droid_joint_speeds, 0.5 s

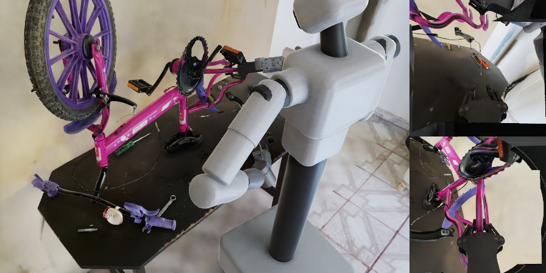R joints 5 15 -28 -123 -39 6 42, 403 78 272, 56 81 -18, 53 -18 83, 18. L joints 31 56 57 -120 -36 -38 17, 190 52 80, 78 -60 -18, -45 -73 50, 35. Camera -570 784 1012, 63 -39 -67, -52 -85 0

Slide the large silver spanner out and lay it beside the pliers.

[0.00, 0.00, 0.00, 0.00, 0.00, 0.00, 0.00, 1.00, 0.14, 0.05, -0.12, -0.05, -0.02, -0.03, -0.06, 0.50]
